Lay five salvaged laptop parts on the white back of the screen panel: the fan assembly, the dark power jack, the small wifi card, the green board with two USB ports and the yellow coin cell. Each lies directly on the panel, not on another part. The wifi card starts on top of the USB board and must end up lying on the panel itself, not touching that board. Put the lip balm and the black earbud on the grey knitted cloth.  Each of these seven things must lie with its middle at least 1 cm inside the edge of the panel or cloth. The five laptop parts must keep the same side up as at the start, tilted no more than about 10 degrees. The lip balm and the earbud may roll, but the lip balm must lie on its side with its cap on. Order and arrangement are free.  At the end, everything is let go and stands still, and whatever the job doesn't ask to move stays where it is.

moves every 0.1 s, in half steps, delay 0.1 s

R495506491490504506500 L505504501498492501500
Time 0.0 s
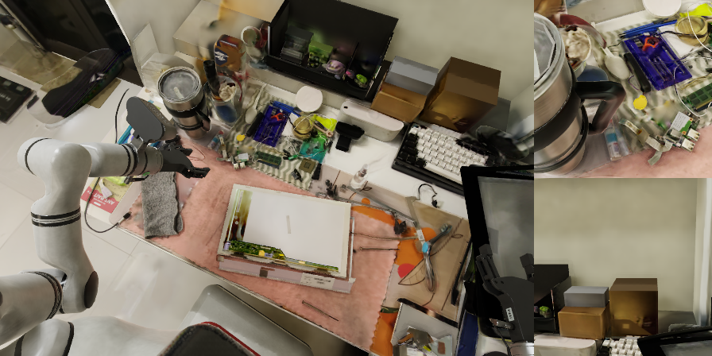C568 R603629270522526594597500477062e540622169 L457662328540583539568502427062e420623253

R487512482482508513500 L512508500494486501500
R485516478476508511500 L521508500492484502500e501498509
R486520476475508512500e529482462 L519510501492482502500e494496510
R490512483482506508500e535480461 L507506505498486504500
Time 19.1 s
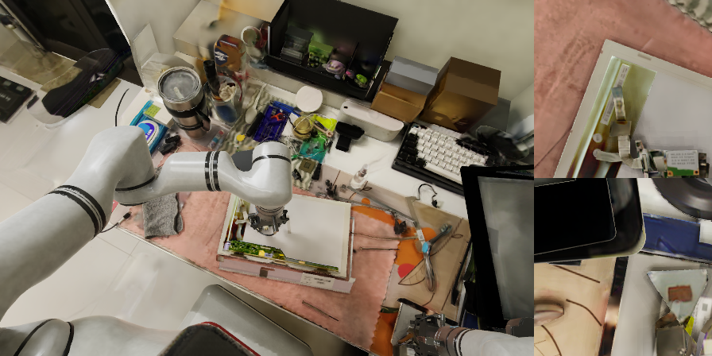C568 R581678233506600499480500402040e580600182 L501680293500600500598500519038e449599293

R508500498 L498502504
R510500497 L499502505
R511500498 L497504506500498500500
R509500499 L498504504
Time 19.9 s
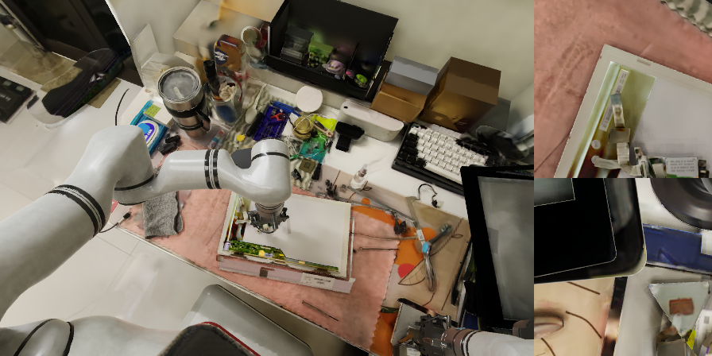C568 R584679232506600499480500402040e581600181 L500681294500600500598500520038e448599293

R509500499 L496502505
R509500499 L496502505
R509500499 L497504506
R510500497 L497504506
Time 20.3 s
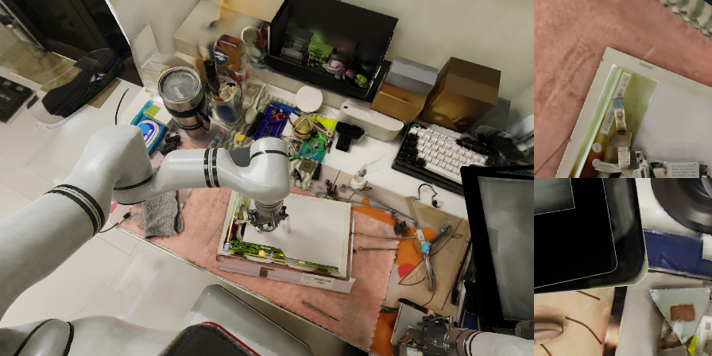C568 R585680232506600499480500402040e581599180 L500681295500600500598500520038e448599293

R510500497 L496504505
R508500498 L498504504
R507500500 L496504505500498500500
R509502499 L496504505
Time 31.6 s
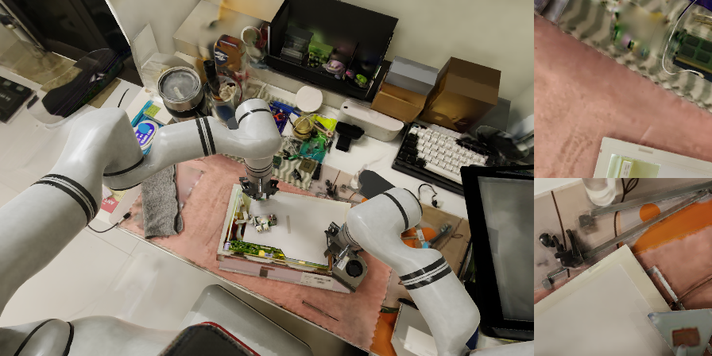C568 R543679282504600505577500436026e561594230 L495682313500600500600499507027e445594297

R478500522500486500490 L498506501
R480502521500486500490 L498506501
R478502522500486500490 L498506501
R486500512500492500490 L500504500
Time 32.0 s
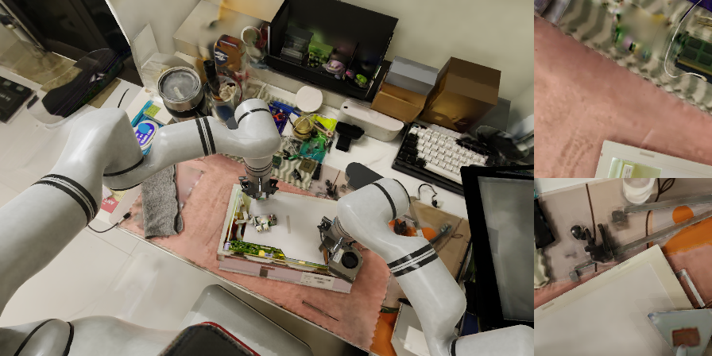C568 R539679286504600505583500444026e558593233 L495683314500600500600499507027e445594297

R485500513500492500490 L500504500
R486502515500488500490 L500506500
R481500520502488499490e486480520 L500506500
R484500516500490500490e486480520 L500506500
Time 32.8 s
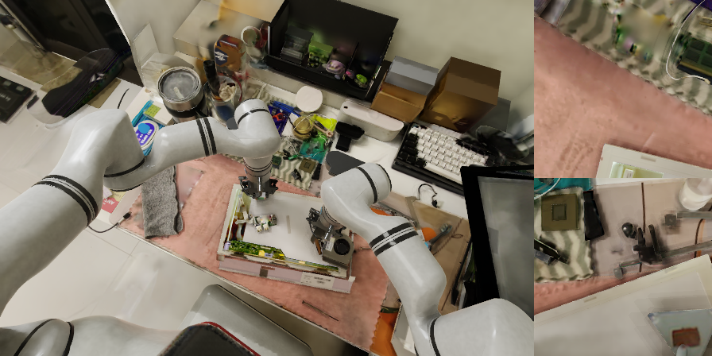C568 R533680292503600506590500456026e551589239 L495684314500600500600500507027e446594297

R492504507500492500490 L500508500
R493506508499492498490 L500506500
R493504508500494500490 L500506500
R490502506500494500490e493488508 L500506500
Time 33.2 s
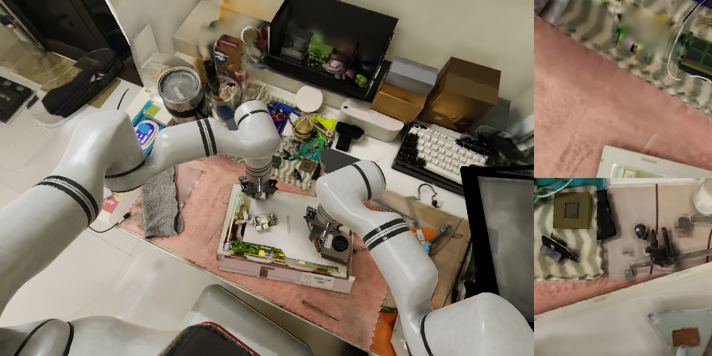C568 R532681293502600506592500461026e549588240 L495685314500600500600500507027e446595297

R498506504e497488506 L500504500
R499504505 L499504498
R502506503 L499504498
R498508501 L499504498
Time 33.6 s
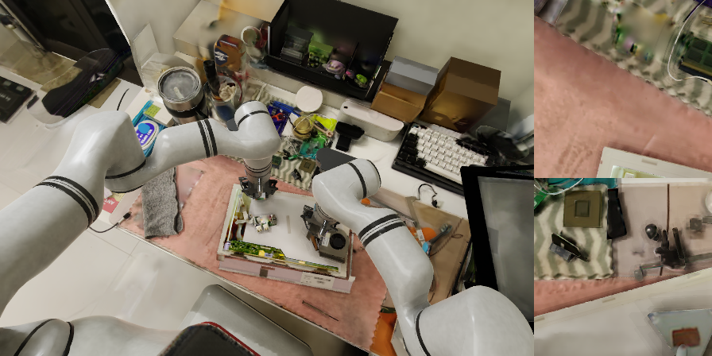C568 R531682294503600506592500462026e548587241 L495686314500600500600500507027e446595297

R498510501 L500504500
R498510501 L500504500
R498508501 L500504500
R499508503
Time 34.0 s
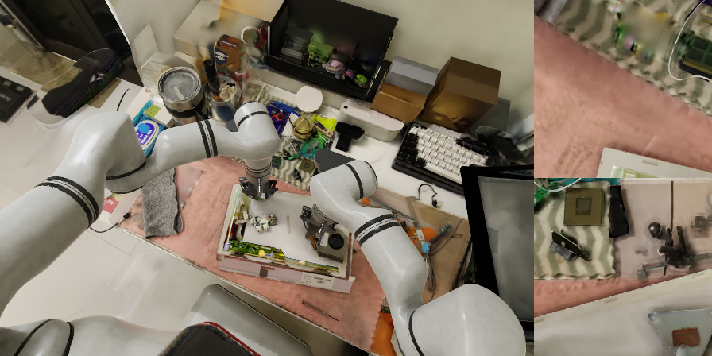C568 R531683294503600506592500462026e546587242 L495686314500600500600500507027e446595296

R498508501500498500490 L500504500
R497508502e499494503
R498506501e500492504
R501500502502500499514 L500502500500502500514
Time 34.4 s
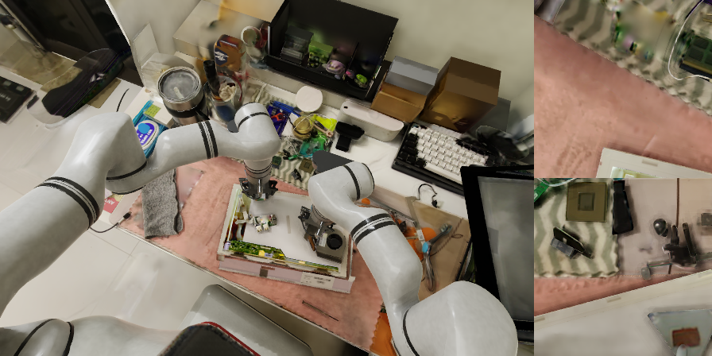C568 R530685295502600506593500463026e545587242 L495687314500600500600500507027e446595296

R505498501502500499511 L500502500500502500507
R506500499500500500507
R506502499
R503502498
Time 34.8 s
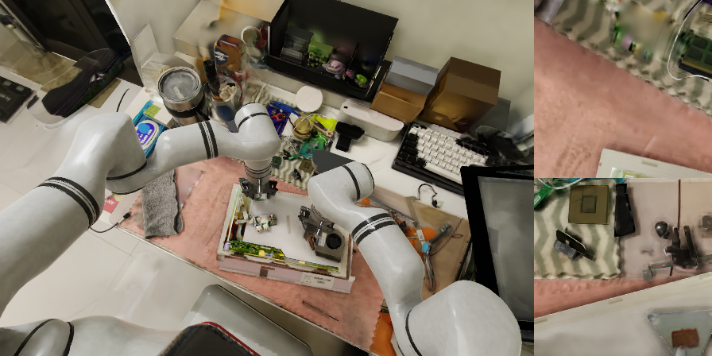C568 R530685295502600507593500463036e546586242 L495687314500600500600500506034e446595296

hold
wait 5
R501488502 L498484504
R502474503 L497468506502504499500
R506476506503498498500 L494468517504510500500
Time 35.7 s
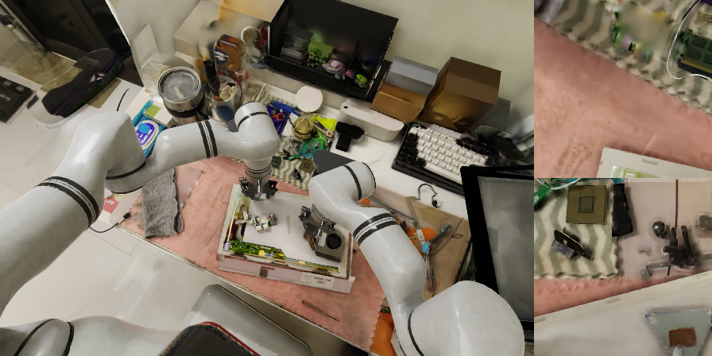C568 R531683295503600506593500463036e547586242 L495684315501600500600499504034e445594297

R506486510506496499500 L491476524506512499500
R510494506506498499500 L490480527506512499500
R509494504 L490486519503510498500
R507494505505498497500 L492486518503510498500
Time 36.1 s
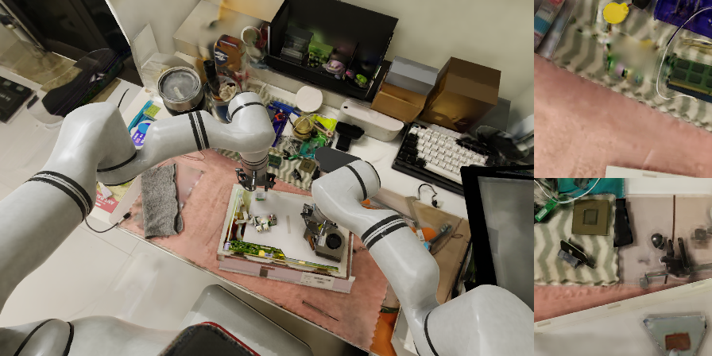C568 R531680296503599510593501464036e551585241 L493680319502600504600498495034e442592299

R508494507507496496500 L491482521504512500500
R509494508506496499500 L492480526506512499500
R510494510506498499500e516488500 L492480526506512499500
R508494507e513486499 L491484521503510498500
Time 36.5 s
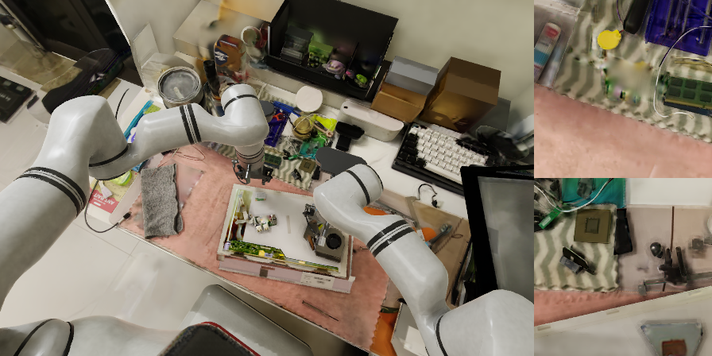C568 R533680297505599515594501466036e554585240 L492677323503600507599498485034e440590300

R506492510508496498500 L491486521503510498500
R509492516510496497500 L491486524505512497500
R512496509508496498500 L492488523505510497500
R513498511508496498500 L491496524506510499500
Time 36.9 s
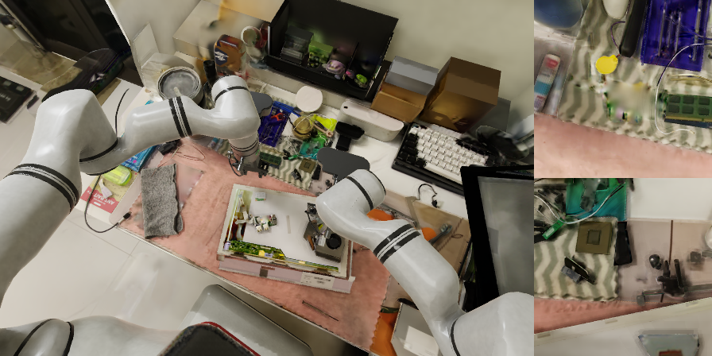C568 R535678299506598520595501469036e557584239 L490675327505599510597497476034e437589301

R514502513510496497500 L492502526506514499500
R512502514510498497500 L491504524503512498500
R510502510508498498500 L489506525503510498500
R510504510508496498500 L490508527506510499500
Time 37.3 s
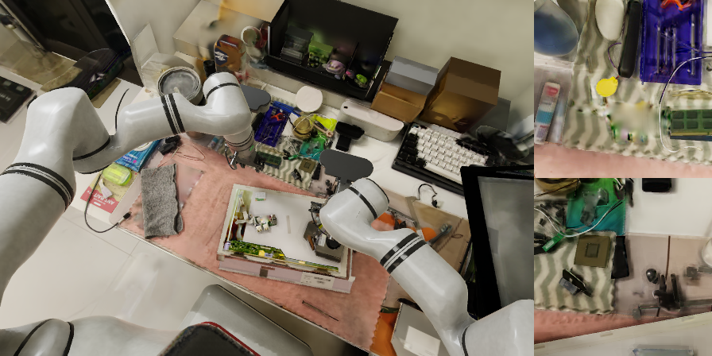C568 R537678302507596527596501471036e559584237 L488676332508599513594497466034e434589301

R513506511508496498500 L490508527506512499500
R511504512508496498500 L490508527506512499500
R510504510506498499500 L489508525505510497500
R509504508506498499500 L490508522503510498500
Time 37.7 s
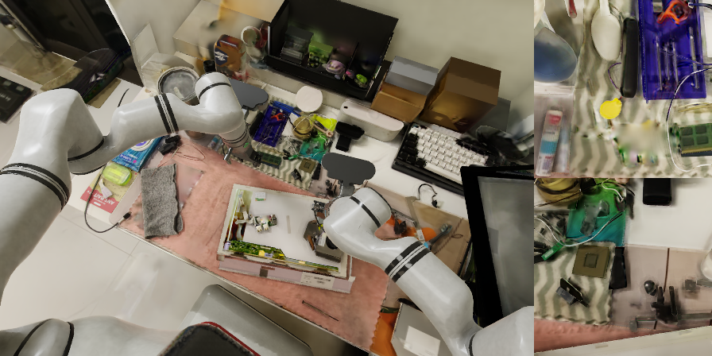C568 R539679304508594532597501474036e561586236 L487678337510598516590497457034e432589301

R510504510507496496500 L488508523504508500500
R510504510507496496500 L493506520504510500500
R508504509506498499500 L492506518503508498500
R507504508506498499500 L494504517503506498500
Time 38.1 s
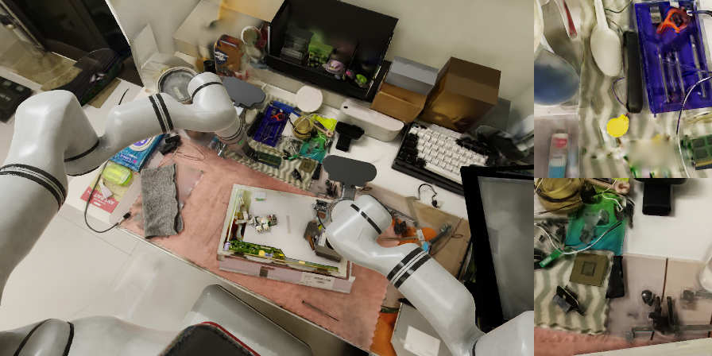C568 R541680306509593537597500476036e563587234 L485680341512598518587498451034e430590301

R507502508506498499500 L493504516503506498500
R507502508504498500500 L495504515503506498500
R508502507503498498500 L494504513502504499500
R506502506503498498500 L495502512502504499500
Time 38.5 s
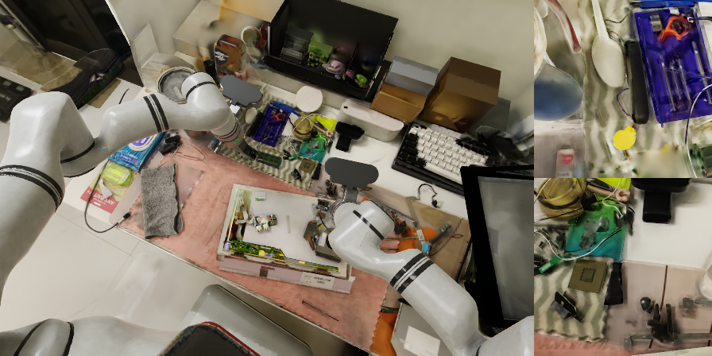C568 R542681307509591540597500478036e564587233 L484681344514597520585499447034e428590301

R505502504 L497502511502504499500
R504502502504498500500 L496502509502504499500
R505502504 L496502509
R505502504 L496502509502504499500
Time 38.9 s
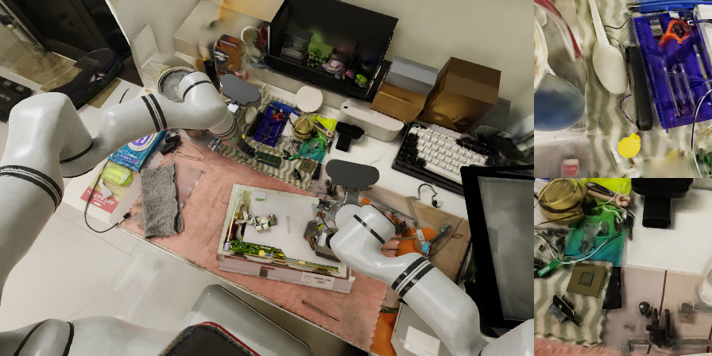C568 R543681308509590542598500479036e564588232 L483682345515597520583499444034e428590300

R503500505502500499500 L498500508
R502500503503498498500 L498500508502502499500
R500502504 L496500509502504499500
R502502503 L496502509
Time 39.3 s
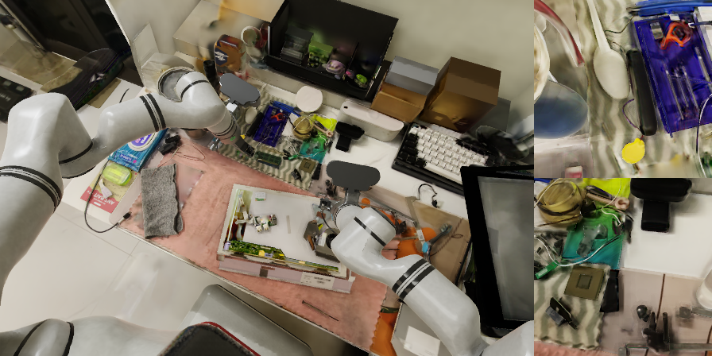C568 R544682309509590544598500479036e565588232 L483682347516596521581499441034e427590300

R503502505503500501500 L496502509502502499500
R500502504504498500500 L498500508502504499500
R504502502 L498500508
R504500502 L498500508502502499500
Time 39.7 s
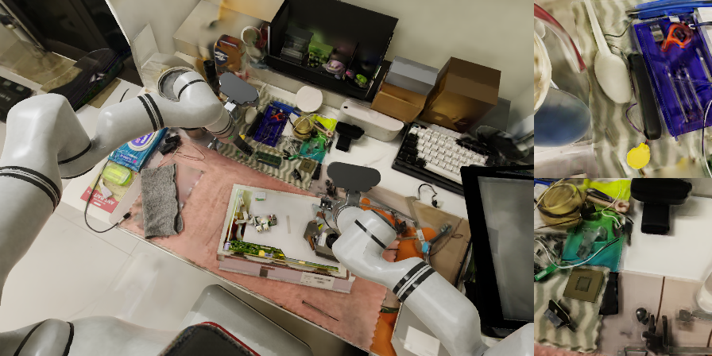C568 R544682309509589545598500480036e565589231 L482683348516596521579500439034e427590300

L502498503
hold
L499498503
L499498503
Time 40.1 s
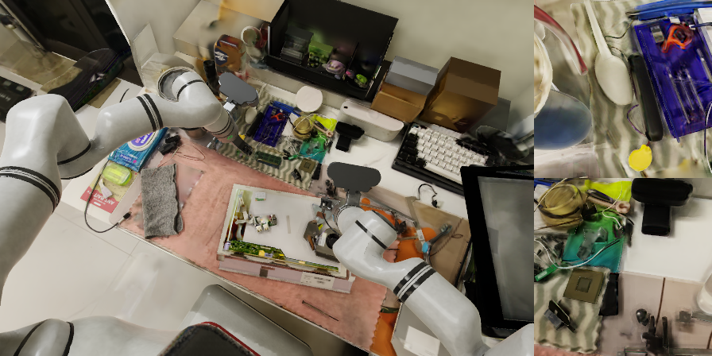C568 R544682309509589545598500480036e565589231 L482683349517596522579500438034e427590300

L499498503
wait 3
R499500503 L502498503
R499502505 L504498507
R498500508 L508496507
R494498510 L512496505
R495498507 L510498501
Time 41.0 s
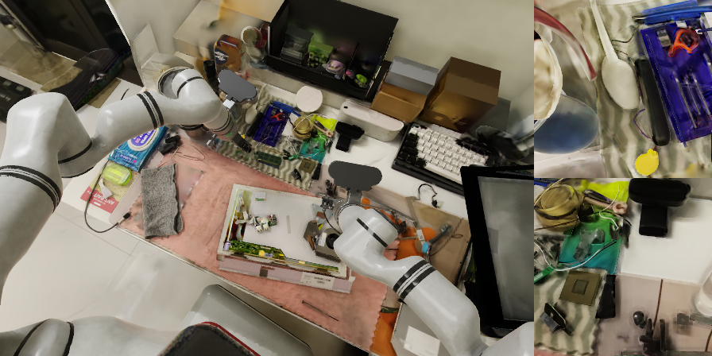C568 R545682311510589545598500480036e564589232 L482683350517596522579500439034e428590300

R494500506 L508498502
R495500507 L511498503
R496500509 L512496505
R493498508 L514496504
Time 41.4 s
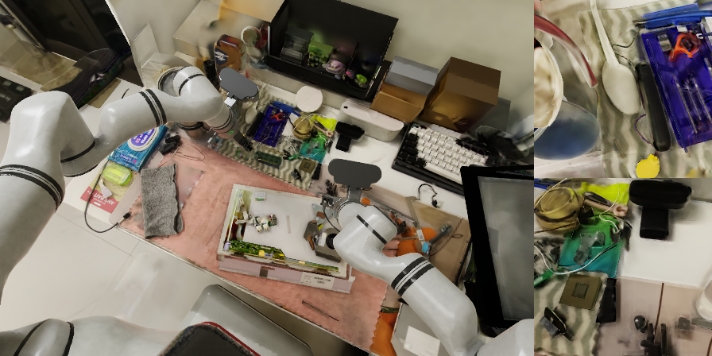C568 R545682312510589545598500480036e564589232 L483682352517596522579500439034e429590301

R494498506 L511498503
R495500507 L510498501
R498500508 L509498504
R495500507 L510498506
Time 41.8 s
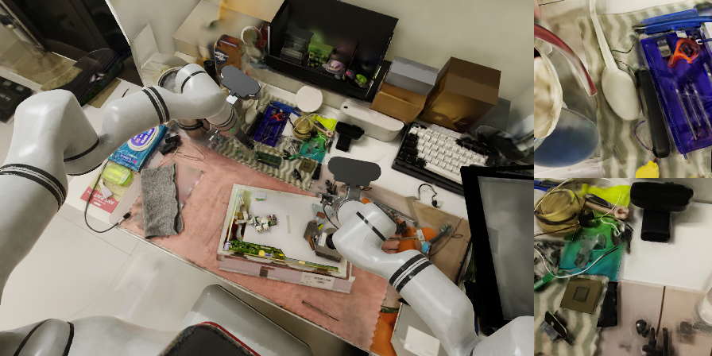C568 R545682313510589545598500480036e563589233 L483682353517596522579500439034e431589301

R493500508 L512498505
R495498507 L510498501
R495498507 L508498502
R495500507 L507500505
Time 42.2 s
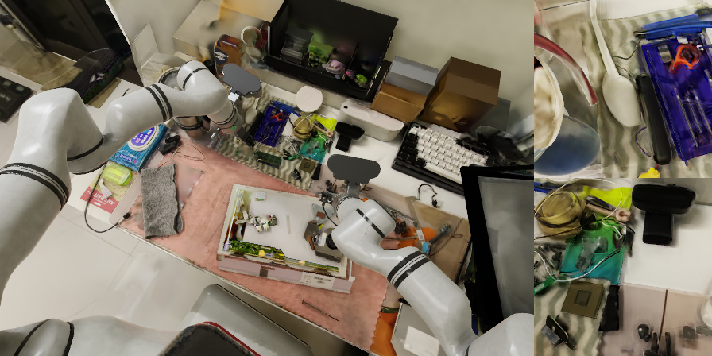C568 R545682314510589545598500480036e562589234 L484682354517596522579500439034e432589301

R495500507 L510498506
R493498508 L511498503
R495498507 L508500502
R495500507 L506500503500498500500
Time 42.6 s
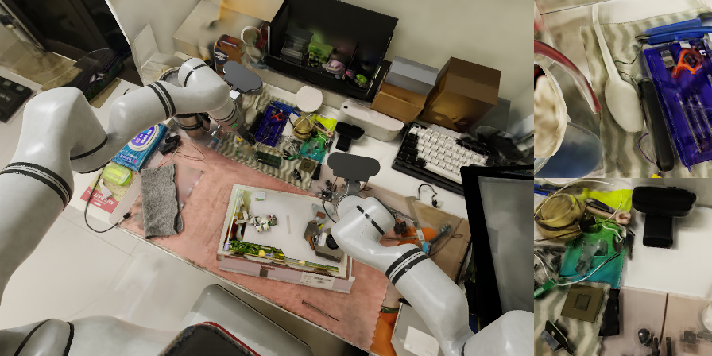C568 R545683315510589545598500480036e561589234 L484682356517596522579500439034e434589301

R495500507 L505500504
R495500507 L506502506
R493498508 L504502507
R494498506 L508500502
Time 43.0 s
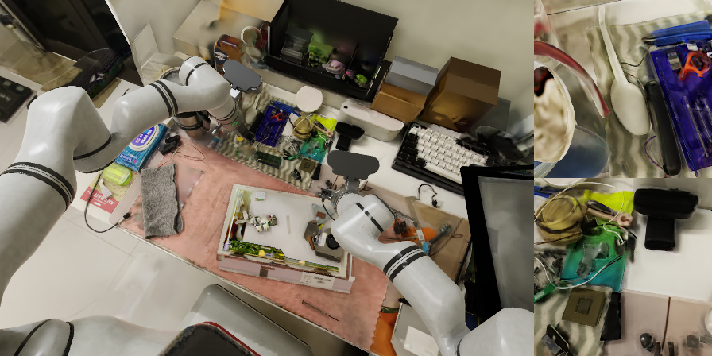C568 R545683316510589545598500480036e559589235 L484682357516596523580501440034e435588302

R495500507 L505500501
R495500507 L503502501
R495500507 L502504503
R493500508 L502504503
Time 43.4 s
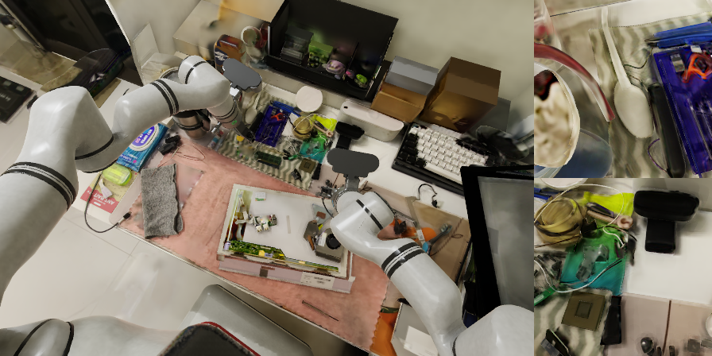C568 R545683318509589545598500480036e558589236 L483683358516596523580501440034e436588302

R497500506 L504502500
R494500506 L504502500
R495500507 L503504501
R493502508 L501504502
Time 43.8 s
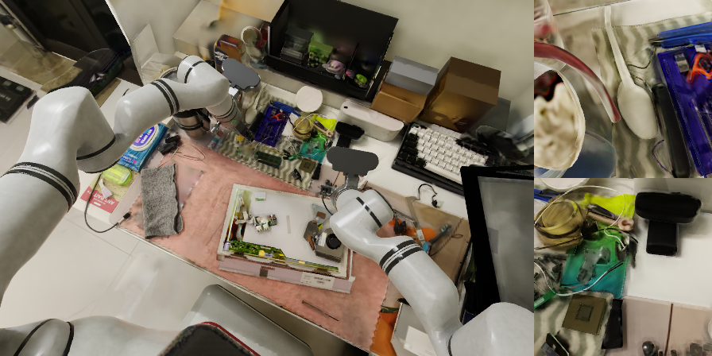C568 R545683319510589545598500480036e557589236 L483683359516596523580501440034e437588301

R493502508 L501504502
R494500506
R496502505 L503502501
R496504505 L501502502
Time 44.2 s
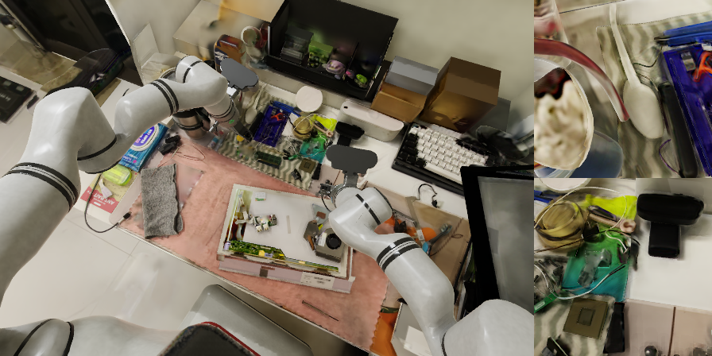C568 R545684320510589545598500480036e556589237 L482684360516596523580501440034e437589301

R495504503 L501504502
R493504504 L501504502
R496504505
R495504503e497492506 L503502501
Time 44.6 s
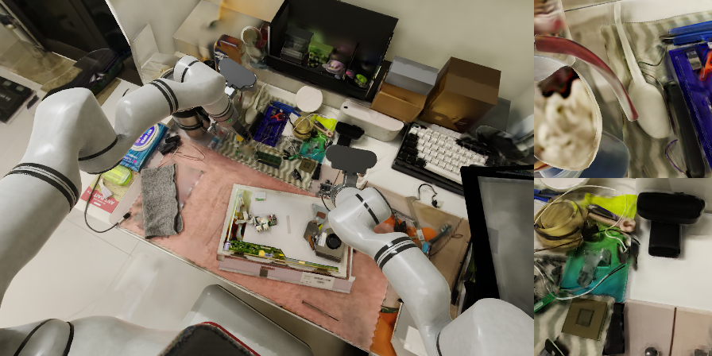C568 R545685320510589545598500480036e555589237 L480685361516596523580501440034e438589301

R495504503e499492505 L503504501
R498502504 L501506502
R499504503 L503506501
R494506501 L504504500
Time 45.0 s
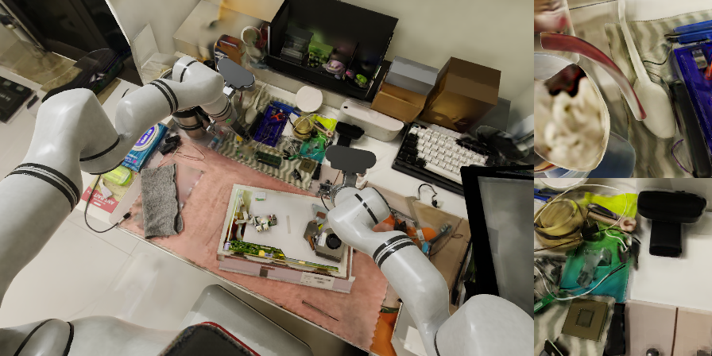C568 R545686320509589545598500480036e554589238 L479686361516596523580501440034e438589301

R496506500 L505504497
R496506500 L506506499
R498506501 L503508498
R497508499 L505508497
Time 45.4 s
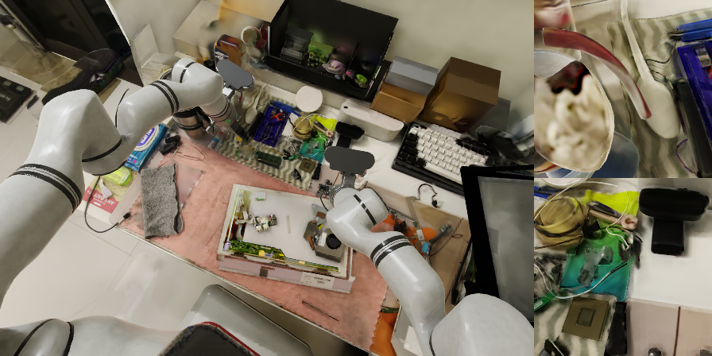C568 R545687321509589545598500480036e553590238 L479687362516596523580501440034e439589301

R496506500 L506506499
R496502500 L506504499
L508504498
L507504496
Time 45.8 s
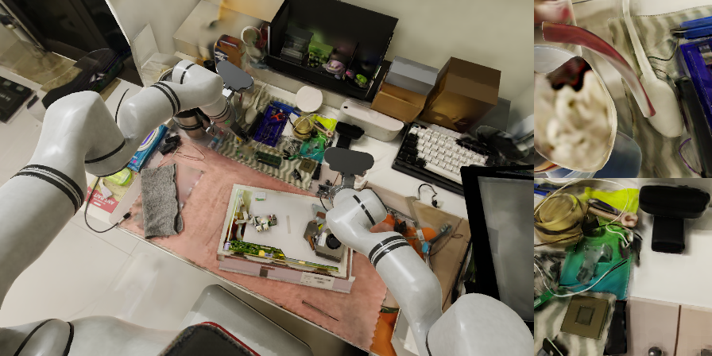C568 R545688321509589545598500480036e552590238 L479688362516596523580501440034e440590301

L507506496
L505506497
R500500500 L500500500
L500500500
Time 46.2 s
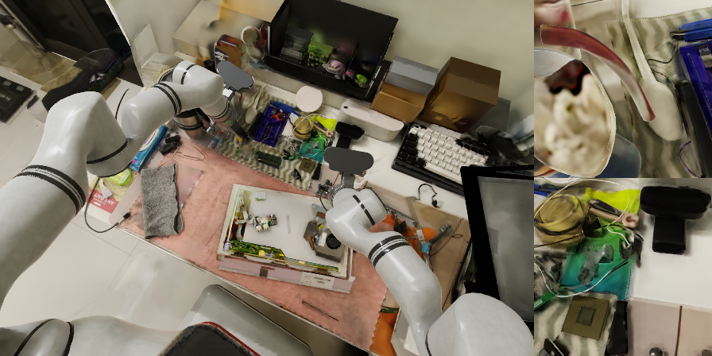C568 R544688321509589545598500480036e552590238 L479688362517596523580500440034e441590300

hold
L505500497
R500502500500500500491 L507502496500500500489
R500502500500500500491 L507504496500500500489
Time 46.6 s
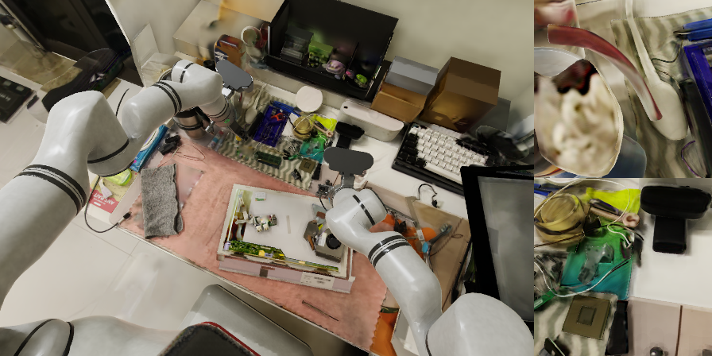C568 R544688321509589545598500480033e552590238 L479688363516596523580500440030e441589301

R500502500500500500467 L502504496500502500470
R500502500500500500471 L500502500500500500475
R500500500500500500474 L498502501500500500480
R500500500500500500475 L497500499500500500480
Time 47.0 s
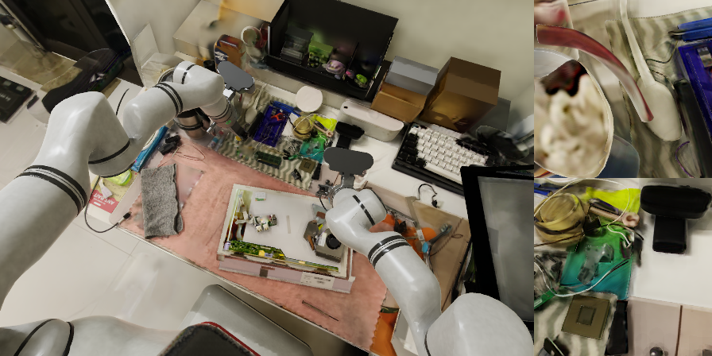C568 R544688321509589545598500480026e552590238 L479688362517596523580500439020e441590300

R500500500500500500474 L499500498500500500480
R499490498 L496492500
R499480498 L494484501
R496474489 L499478498
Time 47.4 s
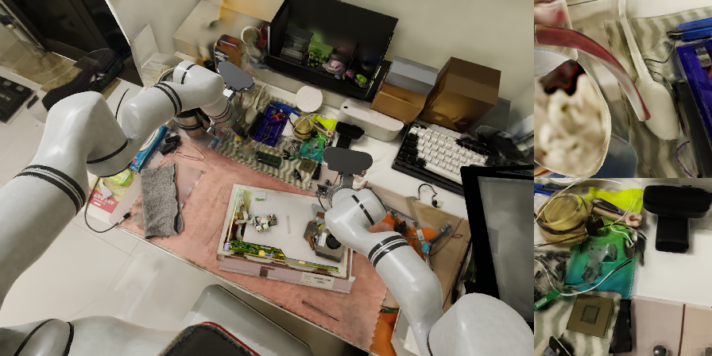C568 R543686320508589545598501480026e554589238 L480687362517596523580500439020e439589301

R490470478 L500476496
R484468468 L503468489
R486466464 L505462485
R495480480 L500478493
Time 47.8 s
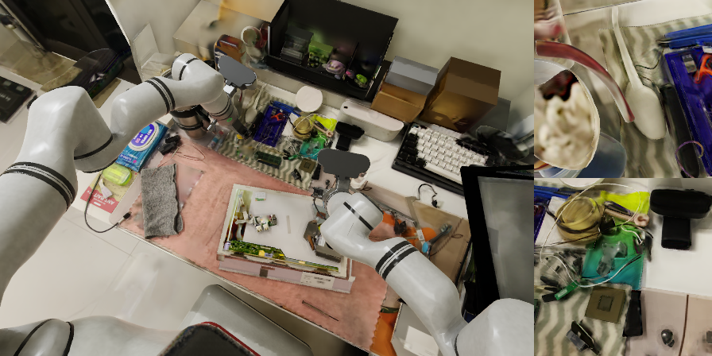C568 R538679314508589545598501480026e559586237 L482681359517596522580500440020e435588302

R507496496 L494494501
R509500499 L494500501
R506500499
R504500500
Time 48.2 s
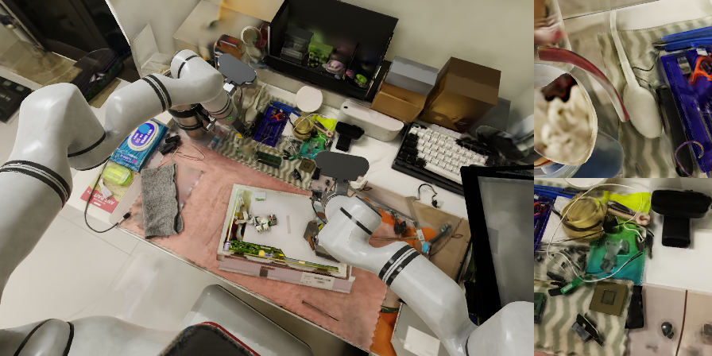C568 R538679314509589546598500481026e560585236 L481680359517596523580500439020e433587302

hold
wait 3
R496500493500498500490 L506500487500504500490
R489498485500496500490 L513500479500508500490
R487498482500494500490 L514502476500510500490
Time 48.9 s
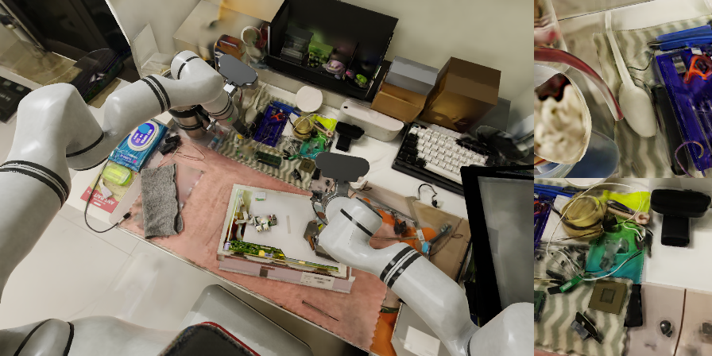C568 R537679312508589546598500482026e561585236 L483680357518596522578500437020e432588302

R489496485500494500490 L510502478501508502490
R491496484500494500490 L511502475501508502490
R492498491 L508500486500506500490
R494500490500496500490 L506502487500506500490
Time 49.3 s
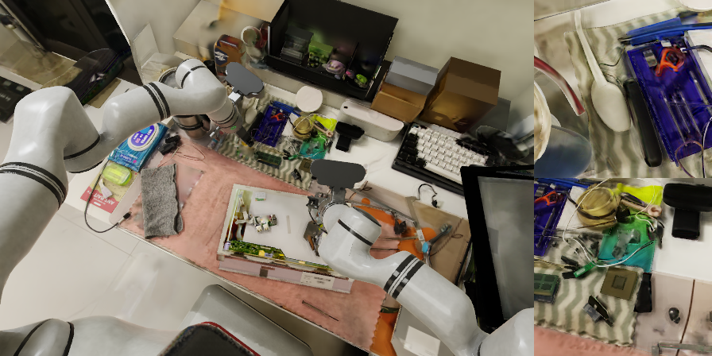C568 R535678309507589546599500486026e563585235 L485680352519596521574501433020e431589301

R489498485500494500490 L510502481500508500490
R487498482500494500490 L514502476500510500490
R488496484500494500490 L514502476500510500490
R487496485500492500490 L514500476500510500490
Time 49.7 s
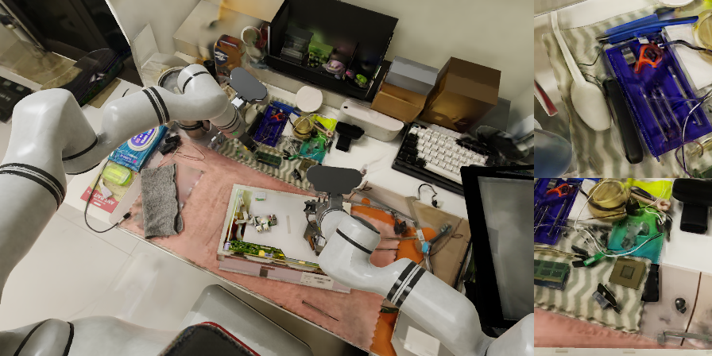C568 R532678306504589546600500491026e565585234 L488680348520596520569500428020e430589301

R490498487502494499490 L510500478500508500490
R489500485500494500490 L511502480500508500490
R488500484500492500490 L510502478501510502490
R486498483500492500490 L514502476501510502490
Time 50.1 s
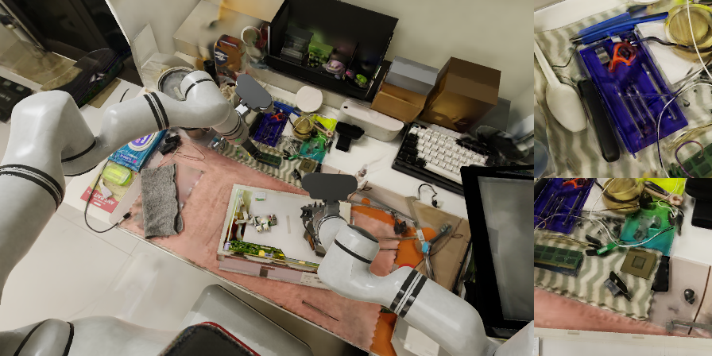C568 R530677303502588547600500496026e566585232 L491680343521596519564501423020e429590301

R486498483500492500490 L516502475498510501490
R487498485500494500490e507510489 L517502474498510501490
R491498484500494500490e507512489 L517502477500510500490
R487500485501492502490 L518500476501510497490
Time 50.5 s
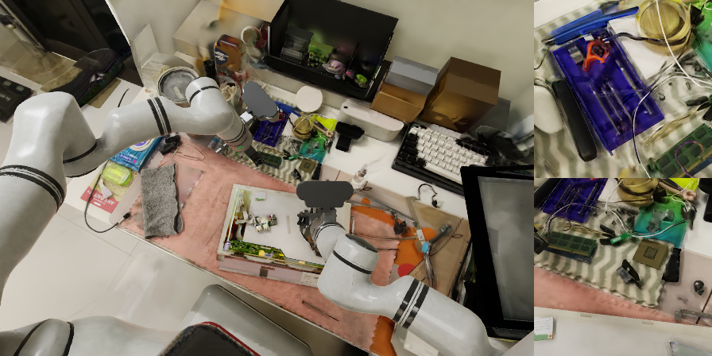C568 R527677299500589546600500501026e568586231 L493681338522596517559501419020e429590300

R487500485501492502490 L517500477500510500490
R487500485500492500490 L516502475500510500490
R484500484500490500490 L520500475500510500490e505512493
R486500483500490500490 L519502473500510500490
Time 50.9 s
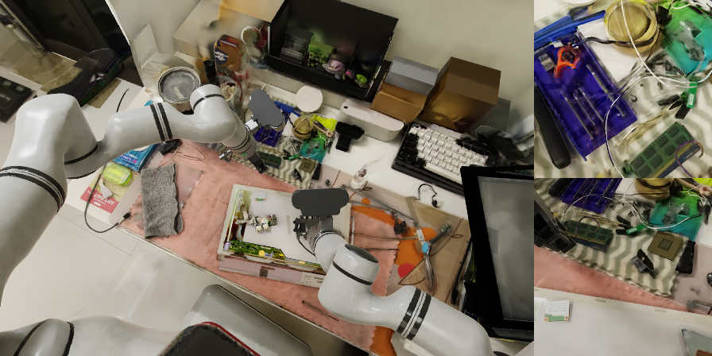C568 R524677296497588546600500508026e569586229 L496680334523596515553501415020e429591300

R489500485500494500490 L514504476500510500490
R489500488500492500490 L514502476500510500490
R488502486500490500490 L516502475500508500490
R487504485501492502490 L518502471499510498490
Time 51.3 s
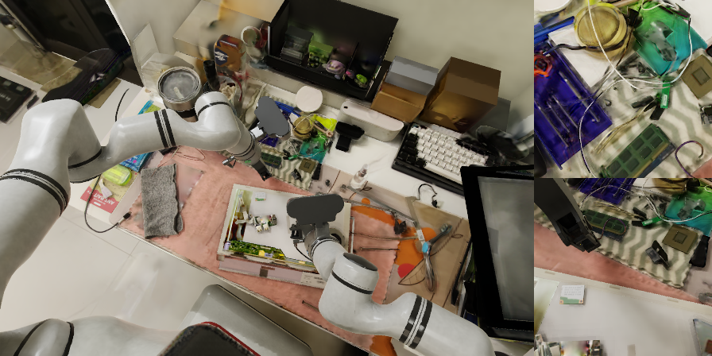C568 R522677293494589546599500514026e570587228 L499681329524596514548501412020e430593299

R487504485501492502490 L517500474500512500490
R487502485500490500490 L516502475500510500490
R489500488500492500490 L517500477500508500490
R487502489500492500490e503514489 L519500477500510500490
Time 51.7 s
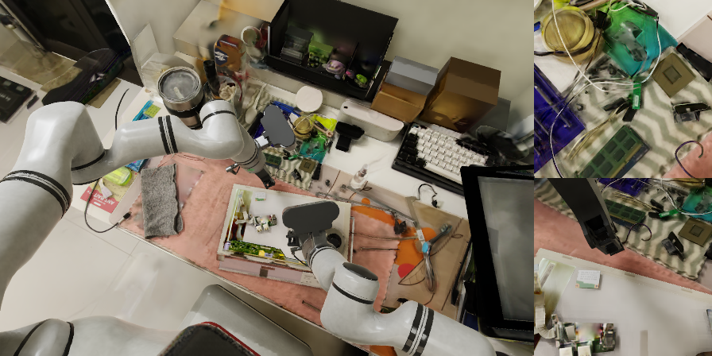C568 R520678290491589546598500520026e571587227 L502681324525596512542500409020e431593299

R488504486500492500490e502518487 L520500475500512500490
R484506484501494502490 L521500472500510500490
R485504486501494502490 L517500474500510500490
R485504486500494500490 L518498476499510498490
